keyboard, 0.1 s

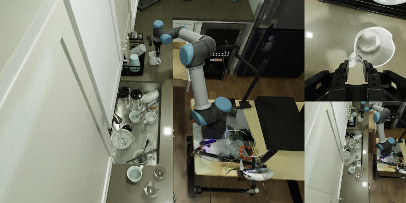R 43 1291 1407, 0 100 0, -16 0 99, 26. Camera 1425, 0 82 58, 100 0 0

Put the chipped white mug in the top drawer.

> a2 s1
